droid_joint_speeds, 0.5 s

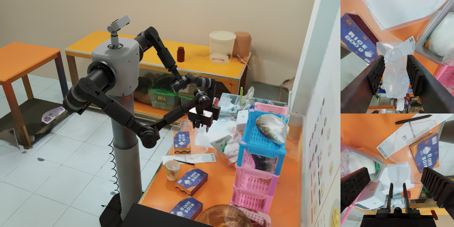R joints -41 98 59 -73 29 109 139, 535 -20 240, 3 22 -97, -99 15 0, 80. L joints -130 -101 139 -80 -34 103 -141, 544 68 197, -3 -22 -97, 99 -15 0, 33. Camera 861 -1478 1359, -28 78 -56, 94 34 0

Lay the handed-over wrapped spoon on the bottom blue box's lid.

[-0.02, 0.03, -0.01, 0.09, -0.02, -0.07, -0.01, 0.36, -0.03, 0.02, 0.05, 0.01, -0.06, -0.02, -0.04, 0.65]
